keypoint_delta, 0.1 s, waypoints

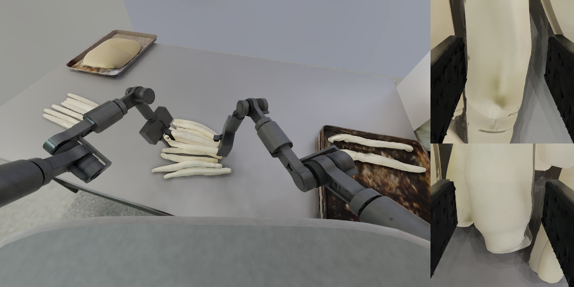R 14 766 521, -24 97 8, 20 -3 98, 41. L -245 776 582, 27 96 -2, -39 9 -92, 37. Base. Camera 808, -1 81 59, 100 1 0

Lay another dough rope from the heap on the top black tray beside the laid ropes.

R498501500501500504500500495 L502502502501499504498499496 B500500500
